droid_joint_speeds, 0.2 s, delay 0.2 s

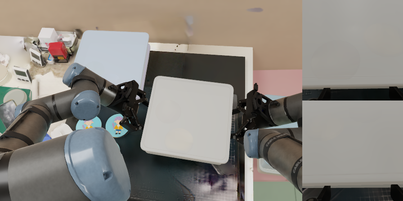R joints -86 -100 -135 -24 132 -74, 429 -171 98, 10 68 -72, 99 -14 0, 87. L joints -70 -100 -122 -72 53 126, 449 98 100, -9 -68 -73, -99 14 -1, 87. Camera 13 -7 987, 49 10 -86, 6 -99 -8

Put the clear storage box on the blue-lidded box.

[0.12, 0.05, 0.18, -0.13, -0.03, 0.16, 0.00, 0.08, -0.02, 0.26, -0.30, 0.03, 0.09, 0.01]
